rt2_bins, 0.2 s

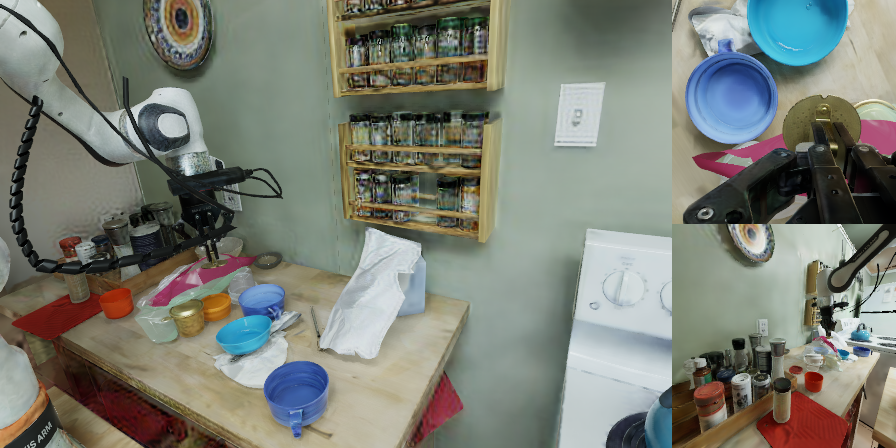R 428 66 178, -9 -18 -98, -89 47 0, 10. Camera -82 -608 527, 78 52 -35, 53 -84 -8

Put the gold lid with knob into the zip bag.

0 131 139 126 118 134 127 255
